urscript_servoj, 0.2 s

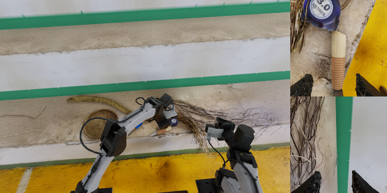R joints -22 34 18 -5 -19 -97, 272 -373 179, 94 -4 -34, 34 -2 94, 39. L joints -49 137 127 -63 7 20, 339 -93 86, 10 -29 -95, -94 -33 0, 51. Camera -112 31 846, 67 -3 -74, -7 -100 -3
servoj([-0.3903, 0.5894, 0.3103, -0.0853, -0.3344, -1.6940]) # right
rq_move(150) # right
servoj([-0.8476, 2.3975, 2.2159, -1.0993, 0.1185, 0.3571]) # left
rq_move(117) # left

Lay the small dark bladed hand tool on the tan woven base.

servoj([-0.3903, 0.5902, 0.3111, -0.0845, -0.3344, -1.6940]) # right
rq_move(146) # right
servoj([-0.8476, 2.3942, 2.2050, -1.1006, 0.1185, 0.3575]) # left
rq_move(121) # left
